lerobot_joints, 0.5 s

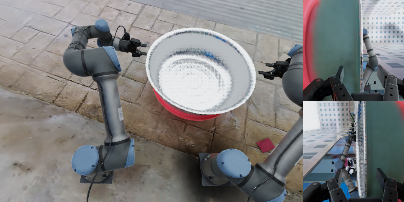R joints -129 -151 -45 -165 153 -92, 546 -626 367, 20 98 0, 0 0 -100, 66. L joints -77 -150 -49 -160 24 89, 697 83 343, -20 -98 1, 0 0 100, 65. Camera -116 46 1137, 48 -1 -88, 2 -100 2
{"right_j1.pos": -129.2, "right_j2.pos": -150.9, "right_j3.pos": -44.7, "right_j4.pos": -165.5, "right_j5.pos": 152.6, "right_j6.pos": -91.8, "right_grip.pos": 75, "left_j1.pos": -77.3, "left_j2.pos": -150.5, "left_j3.pos": -48.8, "left_j4.pos": -160.5, "left_j5.pos": 24.4, "left_j6.pos": 88.7, "left_grip.pos": 74}

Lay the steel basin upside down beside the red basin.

{"right_j1.pos": -127.1, "right_j2.pos": -148.5, "right_j3.pos": -51.2, "right_j4.pos": -161.4, "right_j5.pos": 154.8, "right_j6.pos": -91.8, "right_grip.pos": 45, "left_j1.pos": -78.3, "left_j2.pos": -149.3, "left_j3.pos": -50.3, "left_j4.pos": -160.2, "left_j5.pos": 23.4, "left_j6.pos": 88.7, "left_grip.pos": 45}
